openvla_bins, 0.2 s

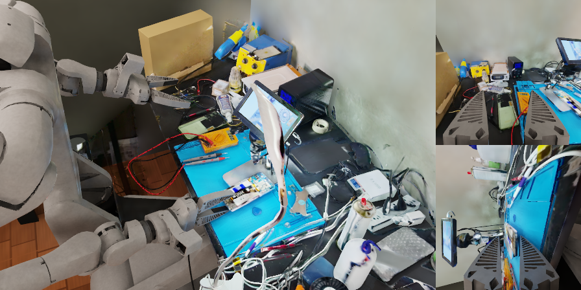R 24 159 1090, 79 -21 57, -21 79 58, 51. L -117 -164 1228, 86 6 51, 35 65 -67, 119. Camera 920, 0 -71 -70

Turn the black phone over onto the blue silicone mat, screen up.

131 127 129 128 128 128 110 128 128 128 128 128 128 253
